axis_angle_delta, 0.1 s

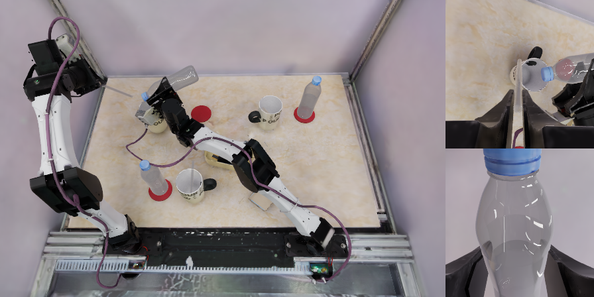R 519 206 215, 87 48 -5, -6 22 97, 53. L 437 386 330, 81 -4 -59, 18 -93 31, 9. Camera -150 -35 966, 48 4 -88, 2 -100 -4

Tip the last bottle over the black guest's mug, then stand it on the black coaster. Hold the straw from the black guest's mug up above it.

right position: 0.1 -0.1 -0.8; rotation: -0.71 0.50 -0.50 1.1; gripper: 4.1
left rotation: -0.17 0.97 0.15 0.1; gripper: 0.0
